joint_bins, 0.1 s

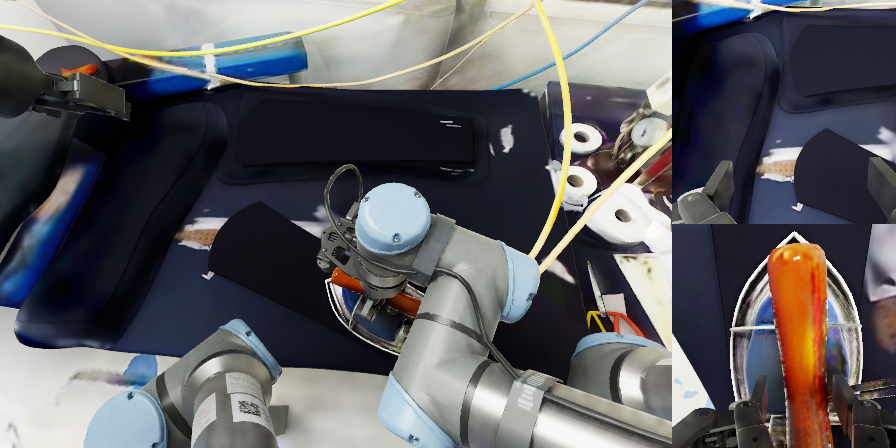R joints -21 -81 -132 -57 90 1, 255 -18 108, 0 0 -100, 92 -39 0, 46. L joints -45 -53 -111 -84 71 39, 373 366 421, 49 2 -87, 2 -100 -1, 88. Camera 72 1 758, 44 10 -89, 11 -99 -6

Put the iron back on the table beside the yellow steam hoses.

128 128 128 128 128 128 134 128 128 128 128 128 128 255
